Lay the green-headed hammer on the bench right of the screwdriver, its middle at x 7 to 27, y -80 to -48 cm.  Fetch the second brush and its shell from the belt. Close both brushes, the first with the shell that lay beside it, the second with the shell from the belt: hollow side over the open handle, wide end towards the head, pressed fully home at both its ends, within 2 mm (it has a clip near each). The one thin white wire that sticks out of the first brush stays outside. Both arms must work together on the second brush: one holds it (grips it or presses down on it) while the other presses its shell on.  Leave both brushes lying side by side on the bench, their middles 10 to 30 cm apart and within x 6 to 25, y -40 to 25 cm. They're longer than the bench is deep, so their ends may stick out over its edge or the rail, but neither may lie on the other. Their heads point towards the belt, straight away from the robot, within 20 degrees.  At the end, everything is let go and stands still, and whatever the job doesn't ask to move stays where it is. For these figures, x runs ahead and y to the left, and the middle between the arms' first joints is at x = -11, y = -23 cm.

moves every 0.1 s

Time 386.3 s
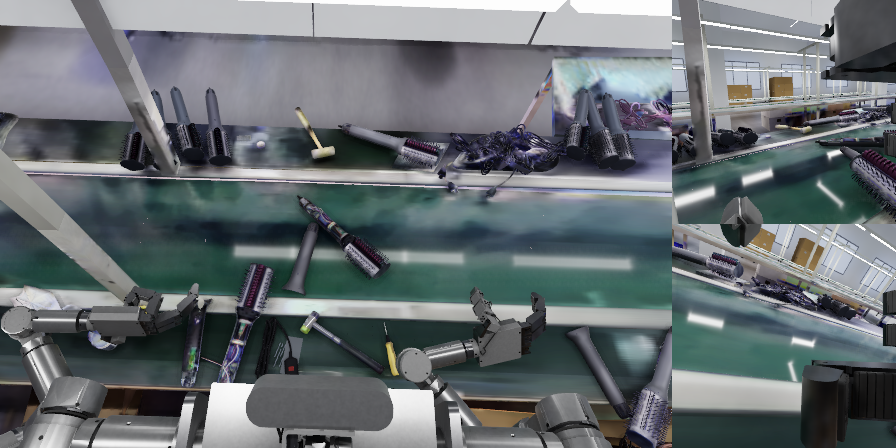C561 R615764341504536593406470516124e592762250 L400761345503537593595469510129e369753266

R494501499499495498460 L505500499
R487501499498491497460 L511499500500500501500
R485502499497489497472 L513499500e493497491
R490501500499493499465e499499485 L508499501e486493489
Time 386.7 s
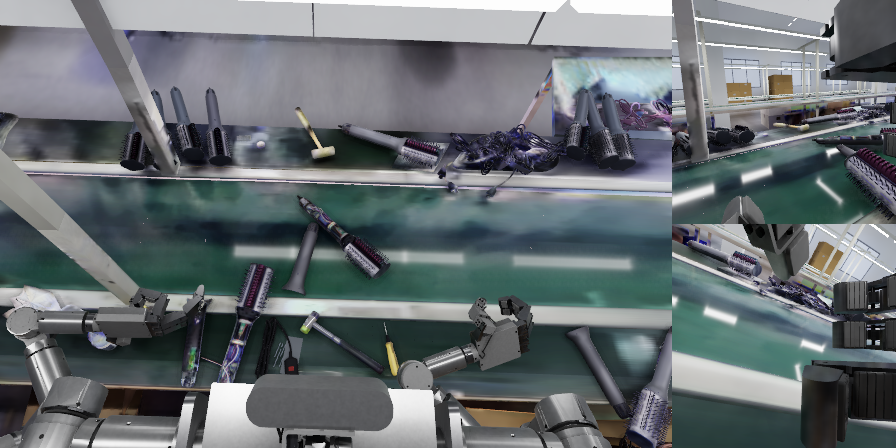C561 R611765341495540591403475506037e596763246 L403761345503538592595470510127e369753264

R490501500499493498516e500498484 L508500500500501500500
R487502500497490496500 L512499500499501501500
R487502500497489496500 L513499500
R486501500498489496500 L513499500500501500500e495497494
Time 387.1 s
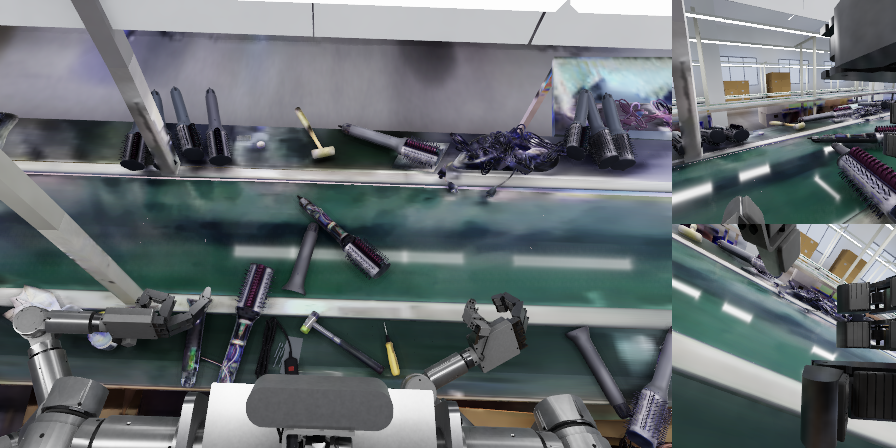C561 R606766341485545588402481493044e599762240 L408762344504540592595471509127e368753262

R486500501498488495500 L514499499e493496494
R489500501498489495500 L513499499500501501500
R489501501497489495500e509497485 L513500500
R487501501497489494500e507496484 L514499500500500501500
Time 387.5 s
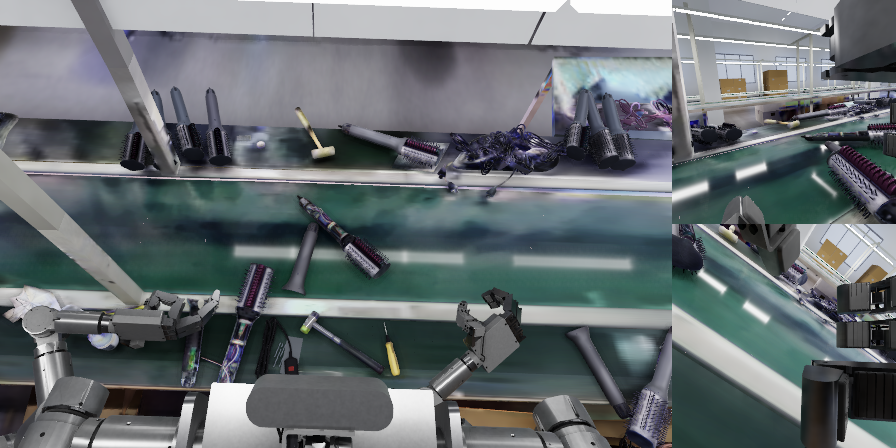C561 R601767341474551582403489476044e606761235 L413762343504541591596472508127e367752260

R488500501498490495500 L512499500
R489500501498490495500 L512499500500501501500
R487500502498489494500 L514499500
R488500501498490495500e510496490 L513499500500501500500
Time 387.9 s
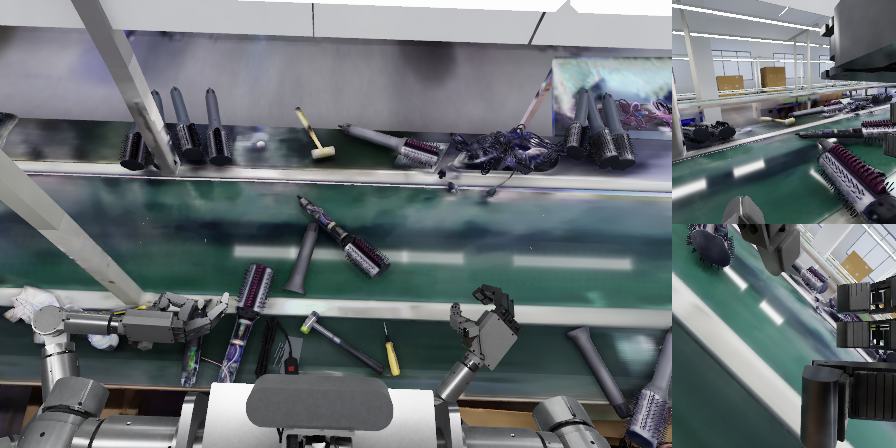C561 R596767342467557575408496462044e613760232 L419762341505543590596473507127e369753259

R488500501498490495500e509496488 L513499500499501500500
R488501501498489494500 L514499500
R489500501498490494500 L513499500500500501500
R488500501498490494500 L512499500
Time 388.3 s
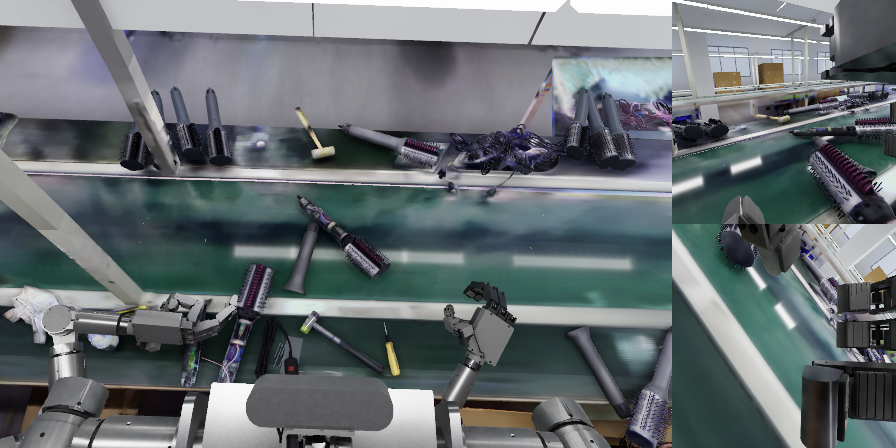C561 R592768342462563568414504448044e618759229 L424763341505544590596475507127e371754259

R486501501499489494500e512496494 L514498500500501501500
R488501501499490494500e508496493 L513498500
R488500501498490494500 L513499500500500501500
R487500501499489493500 L514500500
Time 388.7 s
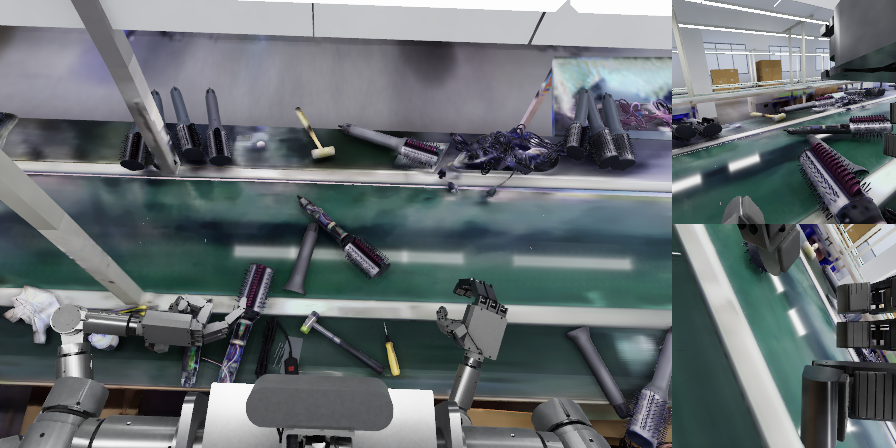C561 R587768343459569560424511435044e624757228 L429763339505546589597476506127e373755259

R488501501499490494500 L513499500500501500500
R488501501499490494500 L513498500499501500500
R487500501499489493500e511496500 L514498500499501501500
R488500501499491493500e507497499 L512499500
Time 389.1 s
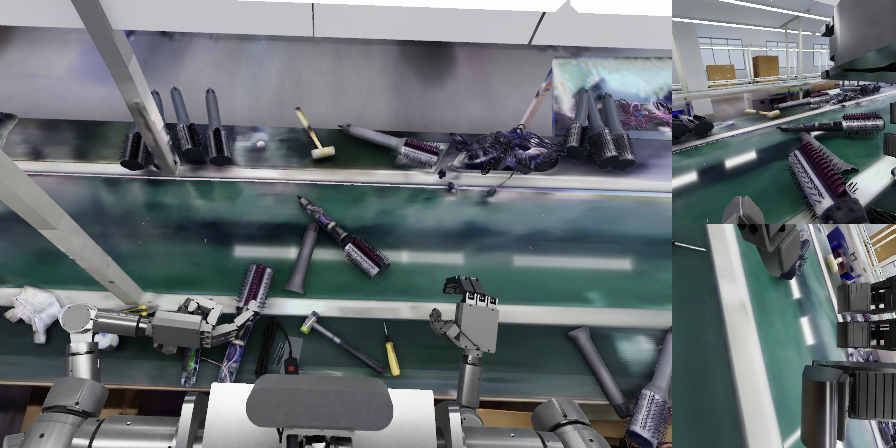C561 R582769343459575551437517424044e631755229 L435764338506548588597477505127e374756259

R488501500500491493500 L512499501500501501500
R487501501500489493500 L514499501
R489501501500491494500 L513498501500501501500
R488501501500491494500 L514499500
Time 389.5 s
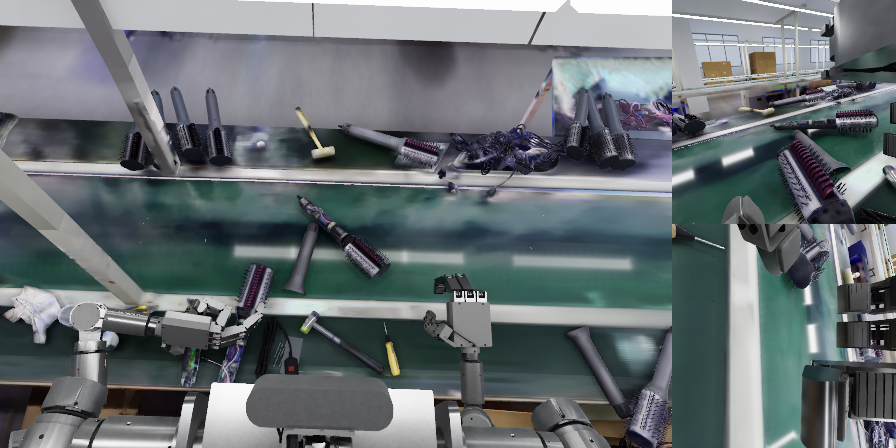C561 R577770343461580545451523416044e637753232 L440764338507549587598479504127e376756261

R487501501500489493500 L514499501499501501500
R488500501501490493500 L513499501
R488501501501490493500e509497507 L513498501499502501500
R487501501501489493500e509496508 L514499500498502502500
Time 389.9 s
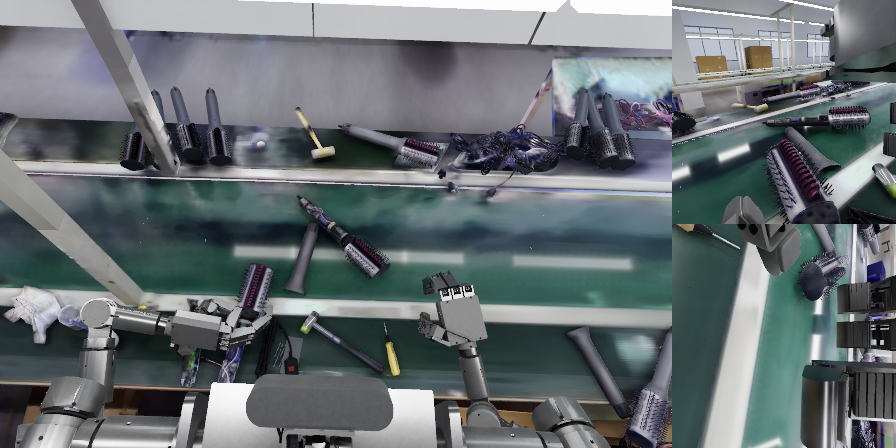C561 R572772343464585539468528410044e643751236 L446765337508553584598482502127e378757263

R488500501501491494500 L513498502
R488501501500491494500 L513499502499502502500
R486501501500488493500 L514499502498503502500
R488500500501490494500 L511498502499502502500
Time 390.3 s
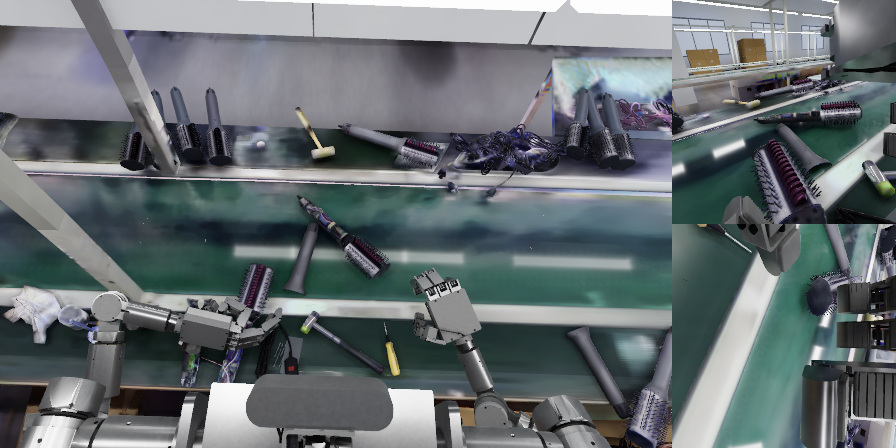C561 R567772344468588535485532406044e648749242 L451765337509556582599485500127e380757267

R488500500501491495500 L509499502498502502500
R485501501500489495500 L508499503498502502500
R485501501500489495500 L508499503498502502500
R486500500500490495500 L506499503498502502500
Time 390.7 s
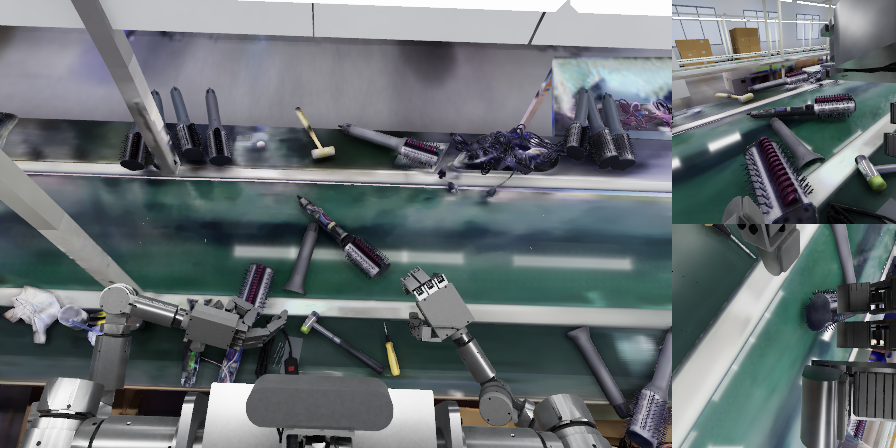C561 R562772344471590531503533406045e652747249 L454766337509560579599488497127e381756272

R485499500500491496500 L504498504499502501500
R484499501499490496500 L505498504499502501500
R488500501499492497500 L504498503
R488499500499493498500 L502498503499501501500
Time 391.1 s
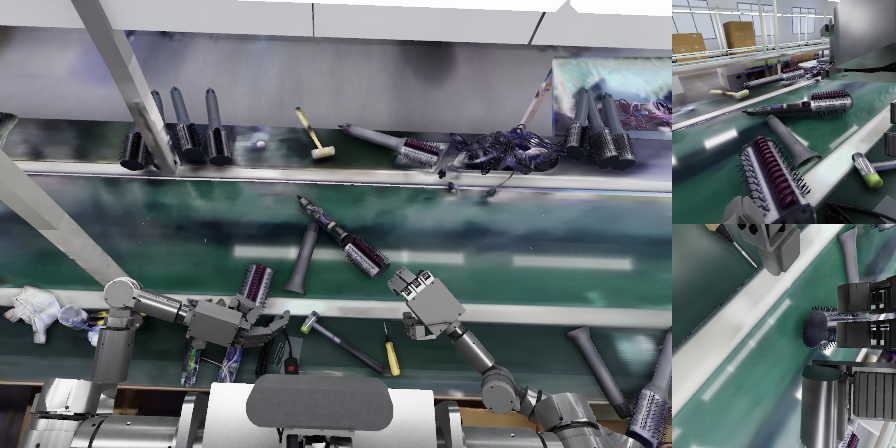C561 R556772345473593527517532407045e654746255 L455766337510563577599490495127e382755275

R486499500499492498500e496502510 L502499504498502502500
R484499500499492497500e495503511 L502499504
R485500500499492497500 L502498504499501501500
R490499500499495499500 L502498503
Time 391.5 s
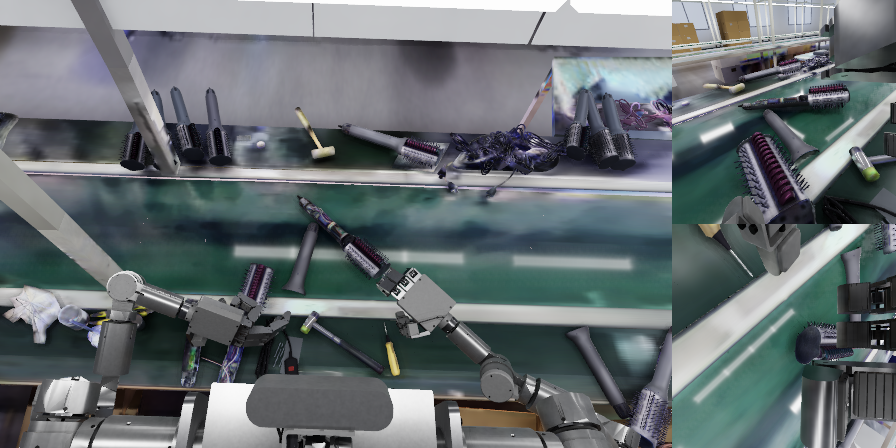C561 R551773345475594522529530409045e653746261 L455766338510565575600493493127e382754279

R491499500500495498500e494504505 L501498503500501501500
R486499499498493498500 L500499503499502501500
R484500500498493497500 L501498504499502501500
R484500500498492497500 L501498504499501501500
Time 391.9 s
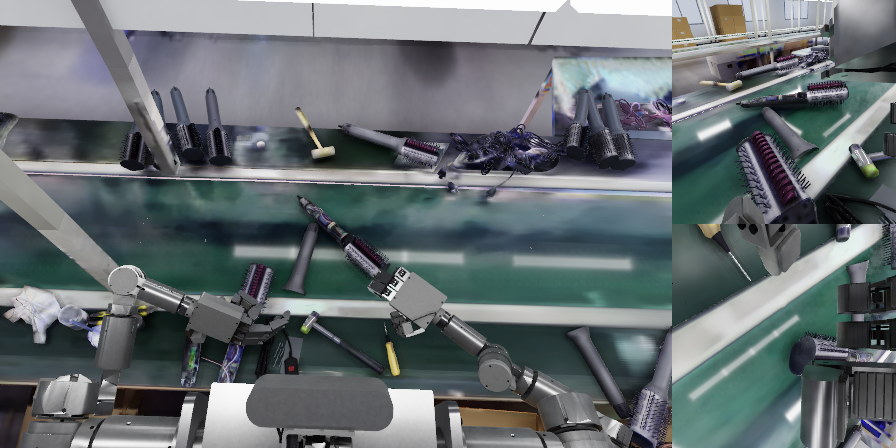C561 R546774345478596518539526412045e650747264 L455767339510568573599494491127e383753282

R488498500499494499500e498498517 L501498503
R488498501500494498500 L500499503500501501500
R486500501500493497500 L499499504499502502500
R484500500499493497500 L500498504499502502500
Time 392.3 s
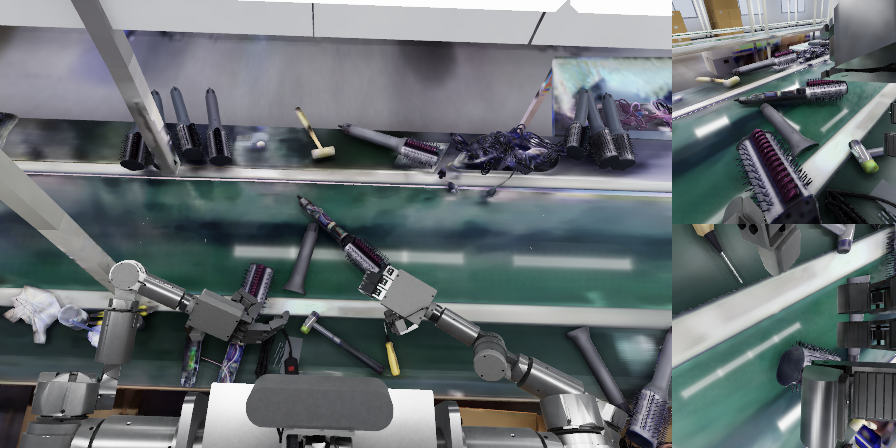C561 R541775345481597516549523416045e649746272 L455767339510569571599497489128e383752285

R484500500500492496500e490502516 L500498504499502501500
R488500498499494498500 L500498504
R489499500499495498500 L500498504499501501500
R486501500500493496500e487503512 L500499504
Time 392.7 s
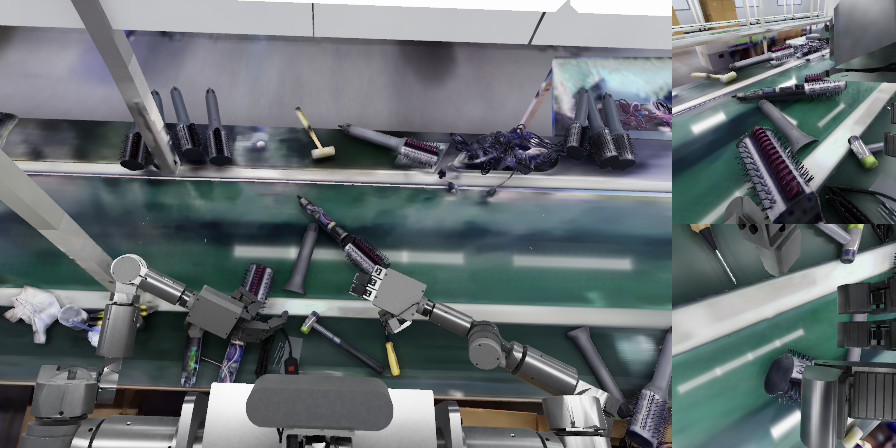C561 R537776345485598514558520421045e647745278 L454767340510572569599498488128e383751288

R484501500501492495500e485503513 L500499504499502501500
R483500498500492496500 L500499504498502502500
R489498500500495498500 L500497503
R490500499499497499500 L500498503
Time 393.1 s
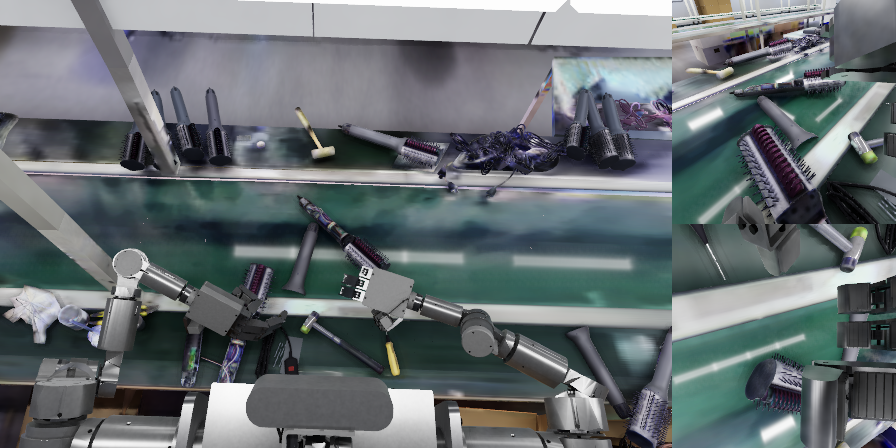C561 R532776345490599513566516426045e642746284 L454768341510574567599500486128e384749290

R486502499498496499500e482509502 L500499503500501500500
R483502499498495499500e478511503 L500498504499502501500
R483501498497496499500 L500498504
R484501498498496499500 L501498504499501501500
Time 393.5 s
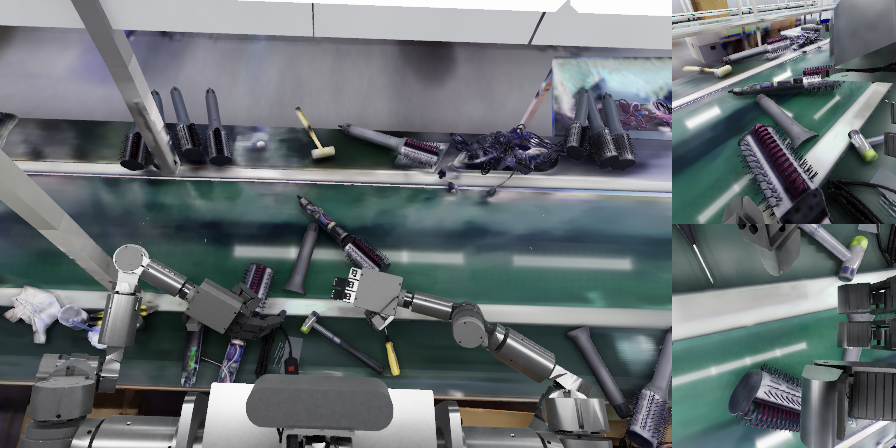C561 R527778345492599510570512430045e636748286 L453768342510575565599501484128e384748293

R487500499500497499500 L501498503e495493507
R487500498498497500500e484507501 L501498503500501501500e494493506
R485501499498497501500e480508500 L500499504
R483500498497498501500 L500498504500501500500
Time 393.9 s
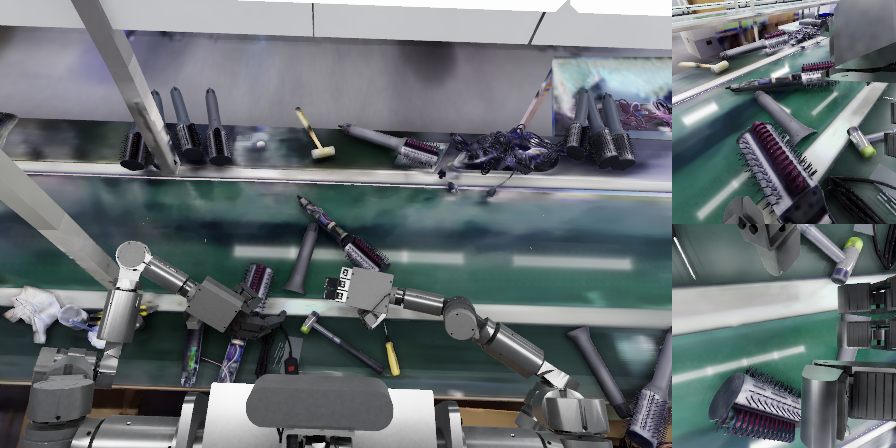C561 R522780345493599508573510433045e630750288 L453768342510577563598502483128e383746295

R483501498498498501500 L500498503499501501500
R484500499499497501500 L500498503
R485500498498497501500 L501498503500501500500
R487500498e483505499 L501499503
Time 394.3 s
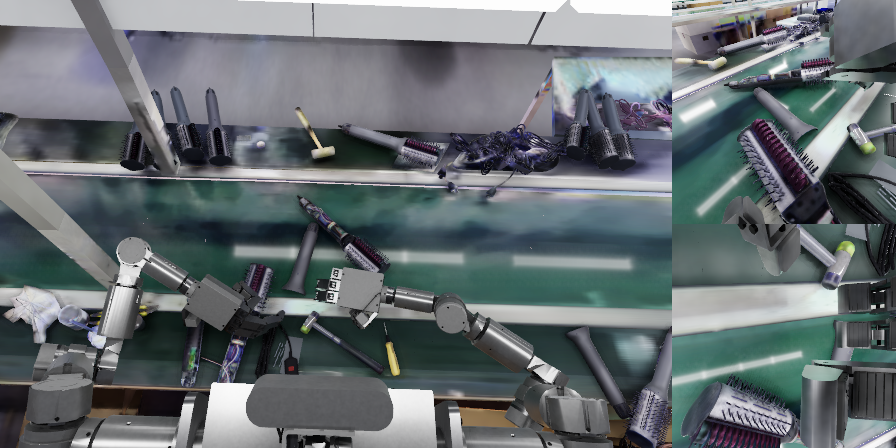C561 R517781346493600506575510435045e625750290 L452768343509578562598503481128e383745296

R489499498498499501500e485506497 L501498503500501500500e495494505
R490499499499497500500 L501498502e494493505
R490498499500497499500 L501499502500501501500
R490497499500497499500 L501498503
